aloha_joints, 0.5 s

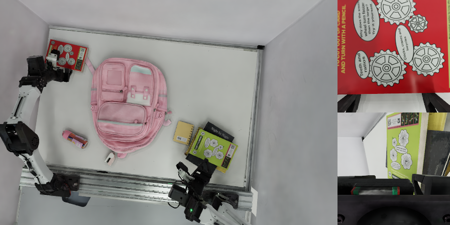R joints 71 67 41 -65 55 0, 182 -292 150, 77 -27 -58, -55 18 -81, 66. L joints 8 140 110 -34 7 14, 568 464 14, 45 -6 -89, -13 -99 0, 91. Camera 357 -126 1174, 4 1 -100, 10 -99 -1
[0.148, 2.441, 1.920, -0.589, 0.130, 0.248, 0.96, 1.241, 1.166, 0.710, -1.131, 0.953, 0.005, 0.69]

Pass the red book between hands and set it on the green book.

[0.099, 2.689, 2.332, -0.572, 0.143, 0.177, 0.96, 1.241, 1.166, 0.710, -1.131, 0.953, 0.005, 0.69]
